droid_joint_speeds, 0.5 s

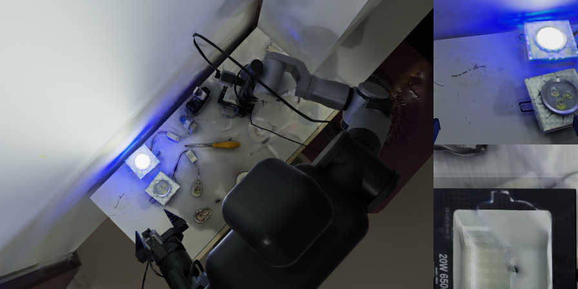R joints -12 -44 17 -107 -44 77 -87, 334 -272 25, 25 17 -95, 40 -91 -5, 103. L joints 49 17 -12 -141 11 27 94, 253 212 120, 82 -14 -55, -15 -99 2, 103. Camera 156 30 1469, 9 -9 -99, -73 -68 0

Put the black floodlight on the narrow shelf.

[-0.01, 0.01, 0.01, 0.02, 0.01, -0.02, -0.01, 0.46, 0.00, 0.00, 0.00, 0.00, 0.00, 0.00, 0.00, 0.00]
